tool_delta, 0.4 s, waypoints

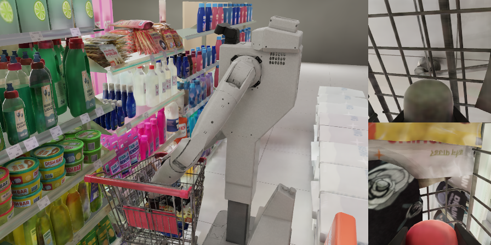R -146 1051 1667, -27 96 8, -91 -28 30, 33. L -156 1121 1428, 3 97 -24, 42 21 88, 30. Camera 301, 0 34 94, 100 0 0

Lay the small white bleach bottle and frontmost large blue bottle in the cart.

R502497501500499500467 L497499500498498500470
